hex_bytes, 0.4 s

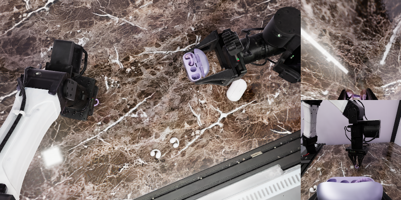R 98 575 185, -95 3 -30, -30 1 95, 64. L -158 725 137, 14 99 6, 20 -9 98, 28. Camera 757, 0 98 19, 100 0 0

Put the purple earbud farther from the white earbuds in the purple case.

800800800800800800C107FB8037DF6D4A31AA5C04
